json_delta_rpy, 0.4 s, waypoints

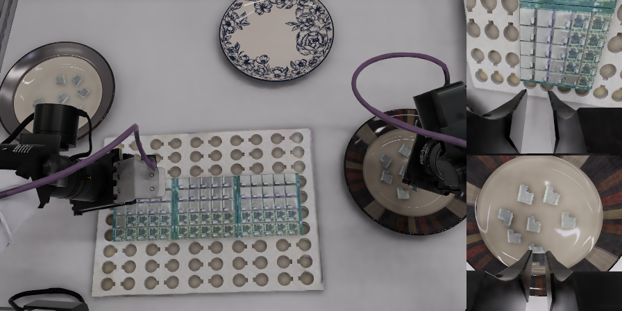R 272 -222 57, 40 -5 -92, -29 -96 -7, 16. L 232 272 76, 19 -36 -92, -98 -13 -15, 24. Camera -2 5 854, 36 9 -93, 4 -100 -8

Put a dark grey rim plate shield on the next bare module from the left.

{"right": {"position": {"x": -33.1, "y": 125.7, "z": 15.9}, "rotation": {"roll": -3.0, "pitch": 5.0, "yaw": 14.6}, "grip": 0.12}, "left": {"position": {"x": 133.7, "y": 90.5, "z": -5.4}, "rotation": {"roll": 0.0, "pitch": 9.3, "yaw": 31.7}, "grip": 0.35}}
